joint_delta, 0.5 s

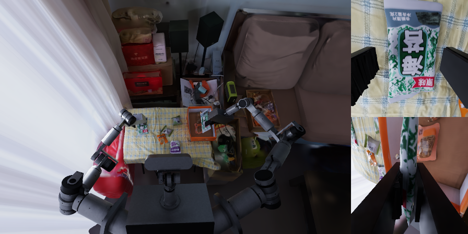R joints -10 26 50 -78 102 75 25, 495 -255 136, 0 56 -83, 2 -83 -56, 10. L joints 3 78 -66 -65 -27 92 -51, 554 216 44, 23 -16 -96, 11 -98 19, 71. Camera -88 -15 1307, 48 -2 -88, -4 -100 0

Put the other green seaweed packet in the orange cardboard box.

R447531490535485444458499 L492521517558513463506501
